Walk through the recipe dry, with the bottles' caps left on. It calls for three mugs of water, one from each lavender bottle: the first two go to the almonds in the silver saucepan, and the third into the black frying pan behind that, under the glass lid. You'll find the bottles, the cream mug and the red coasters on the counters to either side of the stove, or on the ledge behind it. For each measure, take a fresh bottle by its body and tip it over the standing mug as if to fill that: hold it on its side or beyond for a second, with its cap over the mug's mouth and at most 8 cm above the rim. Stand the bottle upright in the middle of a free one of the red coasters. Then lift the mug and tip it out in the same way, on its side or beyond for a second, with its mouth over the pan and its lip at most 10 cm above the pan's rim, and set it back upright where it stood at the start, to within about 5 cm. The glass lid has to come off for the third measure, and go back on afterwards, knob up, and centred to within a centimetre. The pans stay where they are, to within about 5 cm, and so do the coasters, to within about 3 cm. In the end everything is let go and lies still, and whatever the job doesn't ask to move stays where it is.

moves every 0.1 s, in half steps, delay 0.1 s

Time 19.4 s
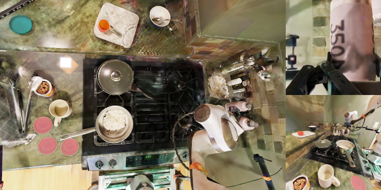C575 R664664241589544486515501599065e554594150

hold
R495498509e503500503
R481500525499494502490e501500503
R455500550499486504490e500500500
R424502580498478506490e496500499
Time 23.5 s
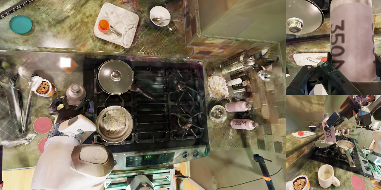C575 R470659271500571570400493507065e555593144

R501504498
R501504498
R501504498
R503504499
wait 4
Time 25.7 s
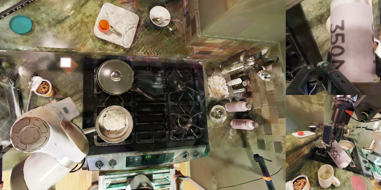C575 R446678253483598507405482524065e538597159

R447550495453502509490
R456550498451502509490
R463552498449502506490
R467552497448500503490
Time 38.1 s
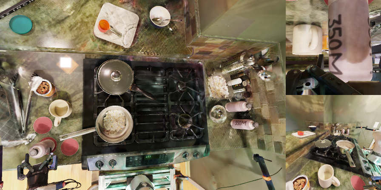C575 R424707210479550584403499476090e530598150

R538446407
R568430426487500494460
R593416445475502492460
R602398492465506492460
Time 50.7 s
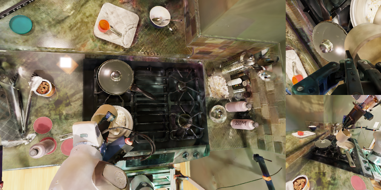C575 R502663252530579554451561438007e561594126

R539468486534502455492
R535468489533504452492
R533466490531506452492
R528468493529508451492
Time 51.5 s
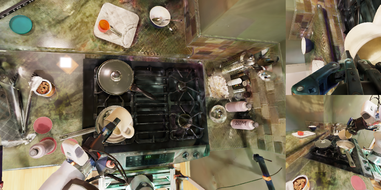C575 R512662246565537566490591459007e552594126

R499476508523514451492
R494480511521514450492
R489486513519516451492
R485476514520516454492
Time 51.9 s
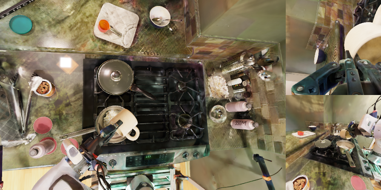C575 R514663244576513563512593466007e545594136

R481462513524518455492
R478468516520516465492
R475480517515512474492
R475490519511510480492
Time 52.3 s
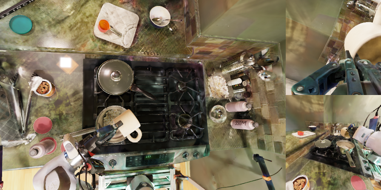C575 R515662243582494558527592470007e538595149

R478492516510508482492
R478492514510508482492
R479490512510506484492
R478486509510504489492
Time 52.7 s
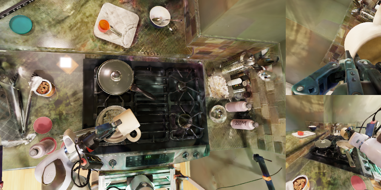C575 R514664245583487553534589470007e534598159

R478480509509502492492
R478474507510500495492
R481470506510498497492
R484470505510498497492
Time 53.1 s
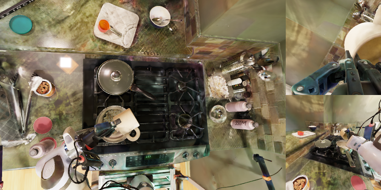C575 R513666245584484552536588469007e532600163

R484470505510498497492
R486476504507498498492
R492486504
R499496504
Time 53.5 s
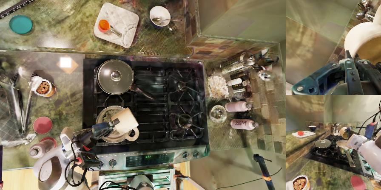C575 R511663245583481552537589472007e531600163

R501500503
hold
hold
hold
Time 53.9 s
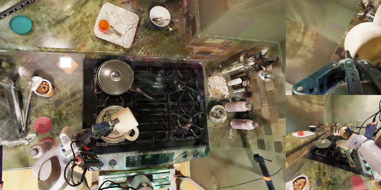C575 R511662246583481552537589473007e531600163

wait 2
R497496508499506516492
R495492515497510533492
R492492523495514547492
R494494525491516556492
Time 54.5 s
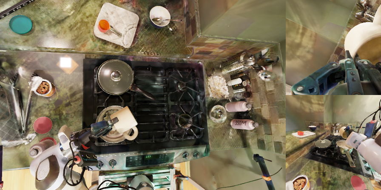C575 R510661247585485550532591473007e531600163

R494492525492516561492
R492492523491516563492
R485492520491516563492
R478494520491514563492
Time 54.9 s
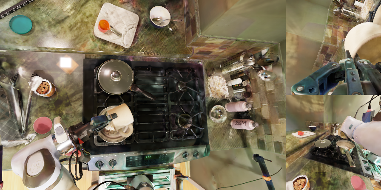C575 R508659252590513542501595469007e534599161

R470496519489514562492
R466500518489514562492
R460502518489514562492
R456504519492514561492
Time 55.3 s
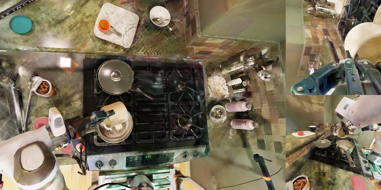C575 R505658254586536535475591467007e535598160

R449508519492514561492
R447510518492514561492
R444518517493516563492
R441522518493518563492
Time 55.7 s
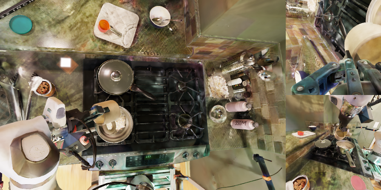C575 R499659256576559527450579466007e536598161

R437530519494518561492
R434536520494520561492
R430546520494522561492
R425556521494522561492
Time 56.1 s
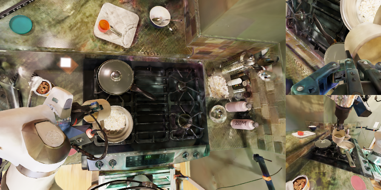C575 R492662259559579518427561469007e538598163

R420564523495522558492
R416568524496524554492
R423560520497522546492
R421562515497520539492
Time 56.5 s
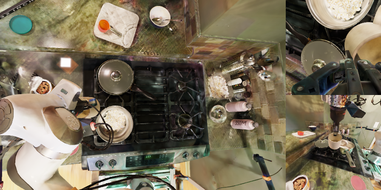C575 R483671262539591511412541475007e538599166

R418562512498520537492
R415566509498520537492
R430552508498518531492
R432554500499516529492
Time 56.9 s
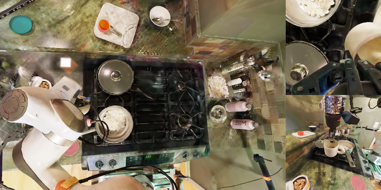C575 R473681264526596507406527481007e537601170

R430558495499518529492
R424564489498518531492
R434552488497516527492
R436558482498516525492
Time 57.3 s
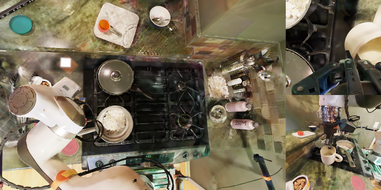C575 R464691264516599504402516487007e536603174

R435562480498516525492
R432570477497516527492
R442556478497514522492
R453556482497514520492
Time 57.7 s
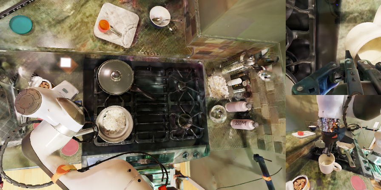C575 R458700262510600502401510490007e535605177

R461552485498512518492
R464550488499512516492
R468546487499512516492
R472532488499510515492
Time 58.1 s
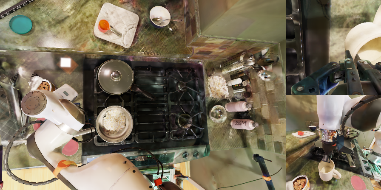C575 R454710260506600500400505492007e534607180

R477524492500510513492
R483518494501510511492
R485514495501510511492
R487514495501508509492
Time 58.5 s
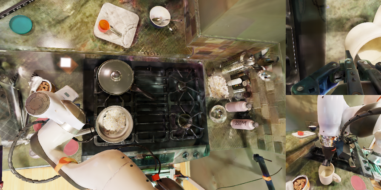C575 R453715260504600499400504493007e533608182

R486514497501508509492
R488514498501508509492
R487514500503508510492
R489508501503508510492
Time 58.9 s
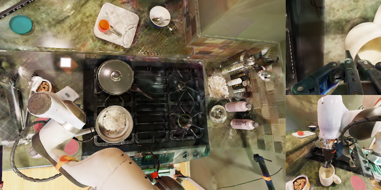C575 R452717259504600498400504493007e533609183

R489502501504508508492
R490502499502508507492
R490502499502508507492
R490502499502508507492
R490502499502508507492
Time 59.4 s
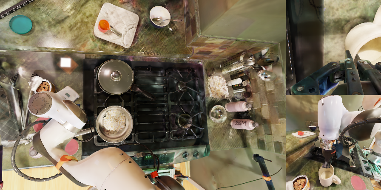C575 R452718260503600499400503493007e533609183

R492502497502508507492
R495500496501506504538
R500500494501504504538
R500500494499502502536
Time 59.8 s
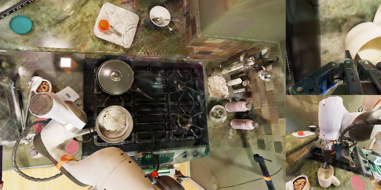C575 R451718260501600500400501496014e533609183

R504498493499500502526
R506496494500500500516
R506496496500500500506
R505496498
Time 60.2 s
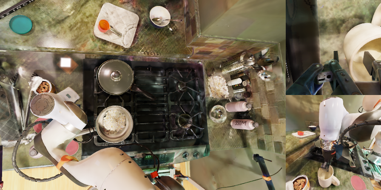C575 R451719260500600500400500497046e533609182

R503496499
hold
hold
hold
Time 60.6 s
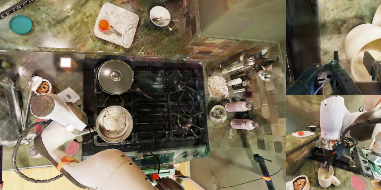C575 R451718259500600500400500497046e533608181

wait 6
R500476500
R500450500
R504414501
R508384501
R530370500498498499500
R549368498497496501500
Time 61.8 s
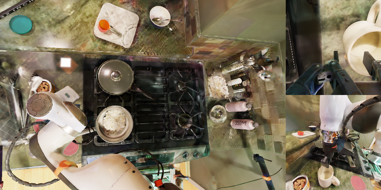C575 R451708260499600500400499497046e535605178

R572376495497496503540
R587386494497496503540
R597394489497494503540
R603402484497494503531
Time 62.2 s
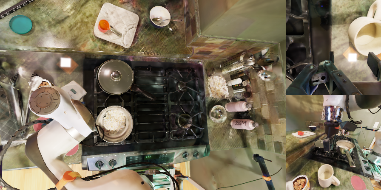C575 R462687261496600499400496495069e540599168

R575434483497496501521
R548464485498498499511
R522490484
R509506486
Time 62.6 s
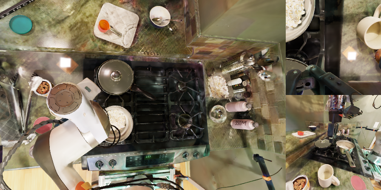C575 R471678260494600500400494494090e543597161

R506508489
R502504494
R501498498
R500494500
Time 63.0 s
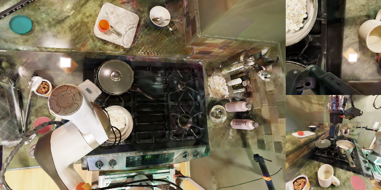C575 R471679259495600498400495493090e543596160

R500494500
R497494501
R497494501
R499496502
R499496504
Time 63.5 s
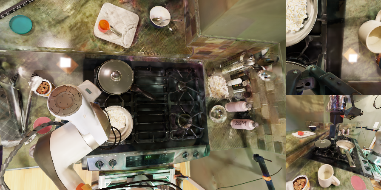C575 R471679258495600498400495493090e543596160

R499498504
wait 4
R504502506e501500504
R517504518503496499500e502502507
R538508538503492497500e504502514
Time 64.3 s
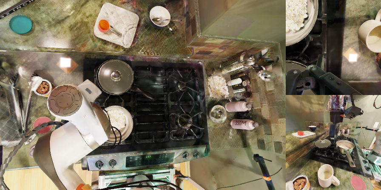C575 R472678259495600498400495493090e543596160

R564512560506488494500e506504521
R590516583508484490500e509508530
R618520606511480485500e512510540
R643524621512476483500e515512549
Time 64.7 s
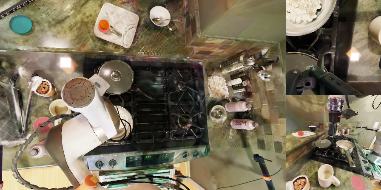C575 R482679265498600500401498488090e545597161

R667528631512474479500e517516555
R691532635510470476500e522518558
R712534636510466472500e526520562
R733534630507462468500e532522562
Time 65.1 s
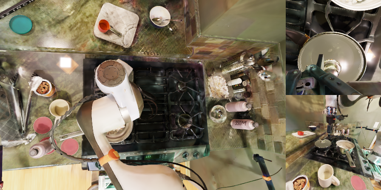C575 R509682282508600504403508476090e548598167

R751534619503460465500e536524561
R768534606500458464500e541526560
R687526577500470475500e529520546
R696524565497468472500e533522545
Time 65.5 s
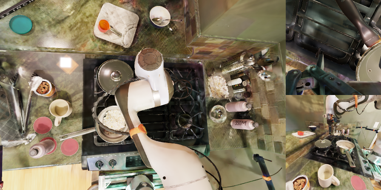C575 R549686297523597506412523459090e554601175

R718522553492464468500e538524545
R766522544486458461500e548528546
R702520535489468471500e536524538
R714524524483468469500e541528539
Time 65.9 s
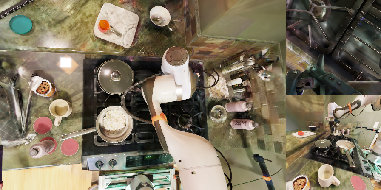C575 R584689301536593504423532445090e560603180

R724522511477464467500e544530538
R757520495471460462500e552532539
R778520477465458465500e560534535
R777518461461460466500e562536534
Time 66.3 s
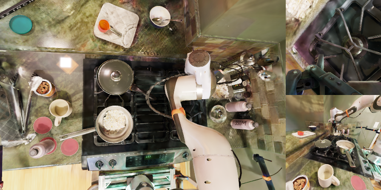C575 R620691298550587498438534429090e567607184

R760516451458460469500e560536529
R734512447457462473500e557536526
R709510444456466474500e554534522
R684506444457468477500e548534521
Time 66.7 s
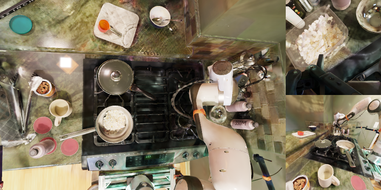C575 R662692285562577487454523414090e577611186

R661506449460470482500e543530517
R635506457465474486500e537528515
R610504468470476488500e530524512
R584502482478480490500e521520512
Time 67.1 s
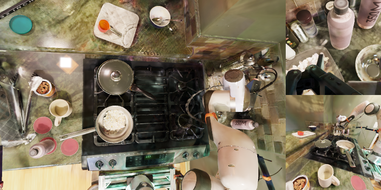C575 R687693272569569478464506407090e583614187

R553504499486482491500e513516511
R529504514492486493500e507512511
R511504523496488494500
R506504527498490495500
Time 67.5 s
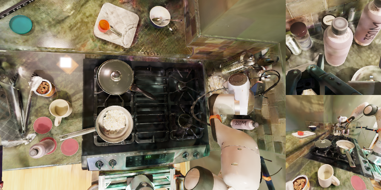C575 R695693268571566476468499405090e586616187

R504502527500490494500
R504504525500490494500
R502504524500490494500
R499506521499494496500
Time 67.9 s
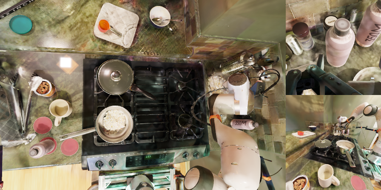C575 R696692269572565477470499405090e586616187

R499506515
R499502508
R503498503
R504496499
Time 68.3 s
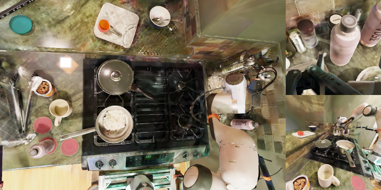C575 R695693271574564478473499404090e586617188

R503496497
hold
hold
hold
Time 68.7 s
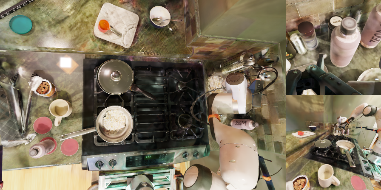C575 R696693271574564478472499404090e586617188

hold
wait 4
R520520492
R542540487
R561554483
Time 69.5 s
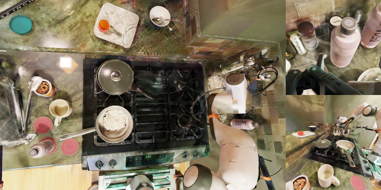C575 R696694271574564478472499404090e587617189

R560550485
R559544488
R551536494
R545528498
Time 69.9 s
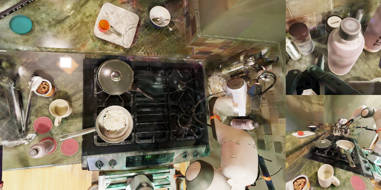C575 R704701267573564478472499404090e590621190

R539524498
R534520499
R532516500
R528512499
